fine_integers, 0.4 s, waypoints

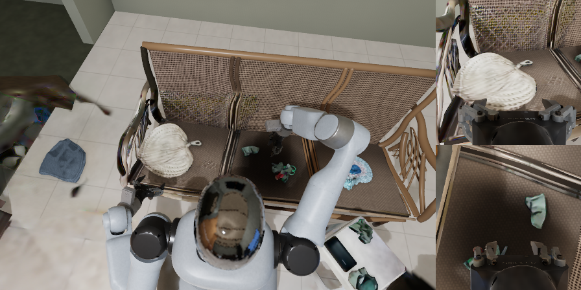R 530 -204 136, -2 10 -99, 97 22 0, 63. L 303 333 153, 79 -20 -57, -23 -97 2, 102. Camera -124 23 1285, 49 3 -87, 10 -99 2
53007,-20427,13575,-19038,-23924,-1049,6273,30287,33331,15303,26638,-2962,13824,10180

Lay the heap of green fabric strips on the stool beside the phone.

59583,-13047,10504,-16608,-26010,-621,6154,30287,33331,15303,26638,-2962,13824,10180
